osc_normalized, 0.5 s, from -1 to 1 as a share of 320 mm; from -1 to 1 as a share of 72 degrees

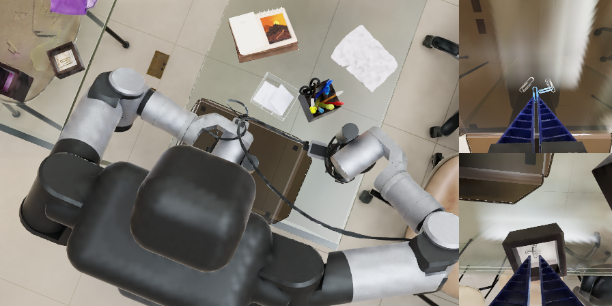R 295 -315 38, 0 0 -100, 100 8 0, 14. L 175 -28 18, 0 0 -100, 1 -100 0, 8. Camera 109 -67 1408, 7 3 -100, 36 -93 -1

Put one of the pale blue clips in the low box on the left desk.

[-0.002, 0.000, 0.051, 0.000, 0.000, 0.000, 0.71, 0.001, 0.013, 0.055, 0.000, 0.000, 0.000, 0.90]
